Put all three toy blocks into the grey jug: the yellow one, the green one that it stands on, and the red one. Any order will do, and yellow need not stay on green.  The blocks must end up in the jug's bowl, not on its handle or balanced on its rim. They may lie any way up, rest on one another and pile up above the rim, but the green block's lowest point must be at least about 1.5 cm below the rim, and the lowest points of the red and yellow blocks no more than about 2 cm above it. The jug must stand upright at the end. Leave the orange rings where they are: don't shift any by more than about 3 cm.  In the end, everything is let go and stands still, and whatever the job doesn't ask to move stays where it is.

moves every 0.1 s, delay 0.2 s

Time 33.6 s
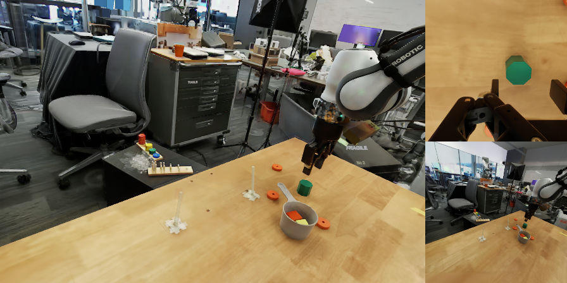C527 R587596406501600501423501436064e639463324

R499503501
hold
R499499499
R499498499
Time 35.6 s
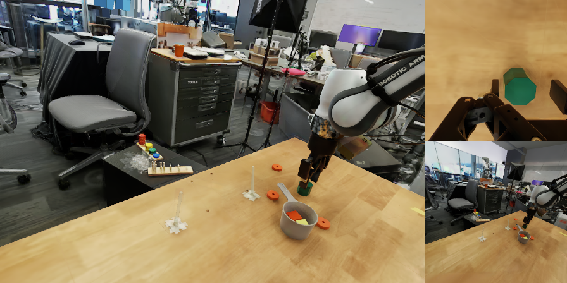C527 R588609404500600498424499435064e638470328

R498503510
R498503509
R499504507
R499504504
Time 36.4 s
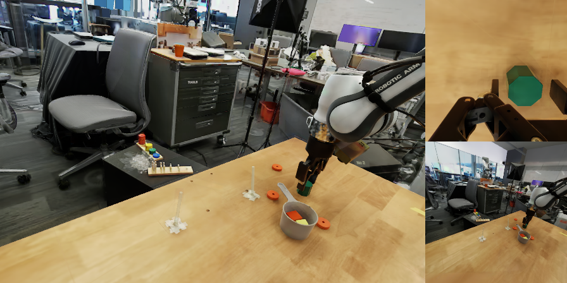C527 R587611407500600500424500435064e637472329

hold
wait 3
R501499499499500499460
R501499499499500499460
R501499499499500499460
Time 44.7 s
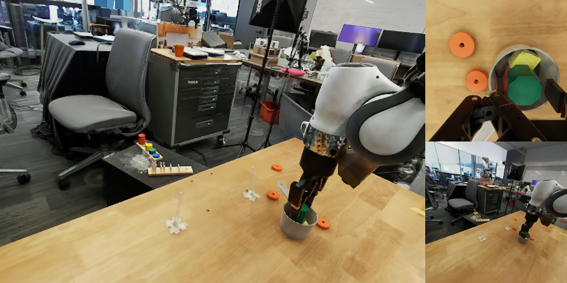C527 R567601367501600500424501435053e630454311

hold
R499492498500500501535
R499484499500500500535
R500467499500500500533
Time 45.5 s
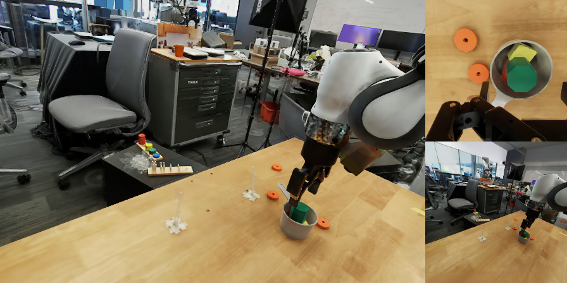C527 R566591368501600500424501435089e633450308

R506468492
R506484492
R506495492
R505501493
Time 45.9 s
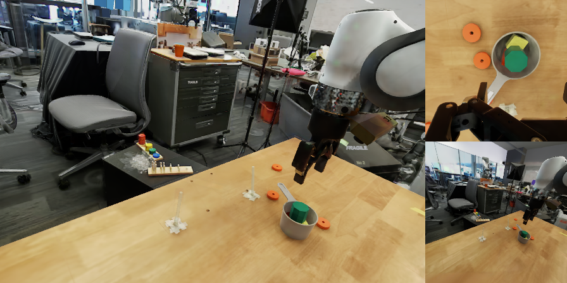C527 R566578368500600501424501435089e637444303

R504502494
R503501495
R502500496
R502500496
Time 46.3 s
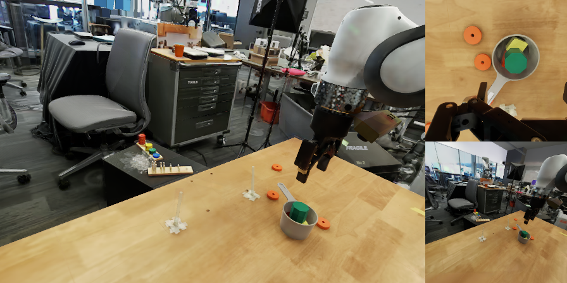C527 R567578367501600500424501435089e638443303

R501499498
hold
hold
hold
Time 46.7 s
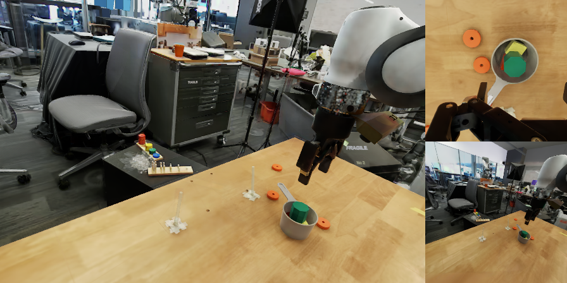C527 R568578366501600499424500435089e638443302

hold
hold
hold
hold
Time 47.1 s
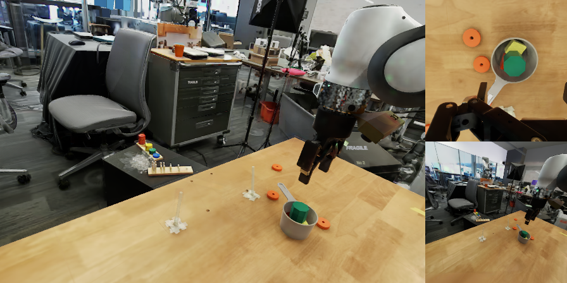C527 R567578366500600500424500435089e638442302

hold
hold
hold
hold
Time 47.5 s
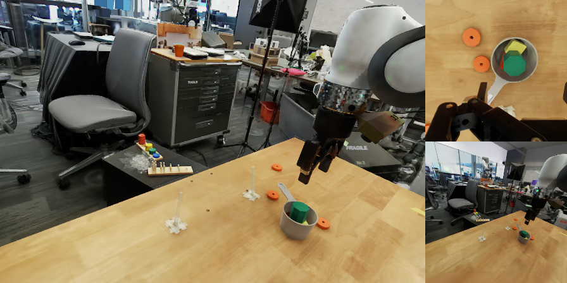C527 R567578367500600500424500435089e638442302

hold
hold
hold
hold
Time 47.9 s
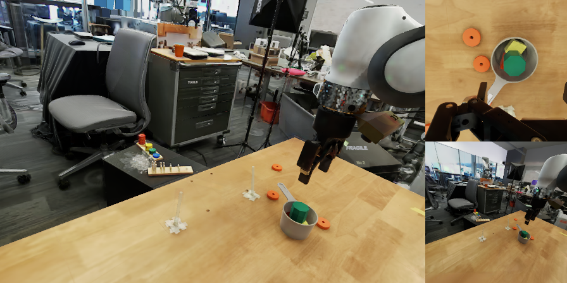C527 R567578367500600500424500435089e638442302

hold
hold
hold
hold
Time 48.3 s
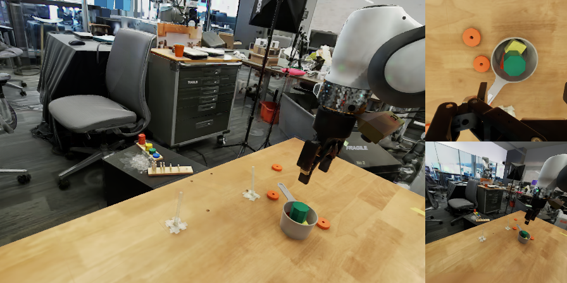C527 R567578367500600500424500435089e638442302

done
